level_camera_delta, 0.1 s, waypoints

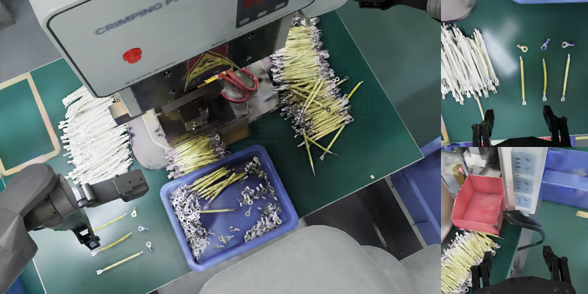R 275 917 521, -62 56 55, 66 0 75, 72. L -243 994 90, 0 100 0, 44 0 -90, 71. Camera 1061, 0 98 22, 100 0 0

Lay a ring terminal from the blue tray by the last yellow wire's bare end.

done
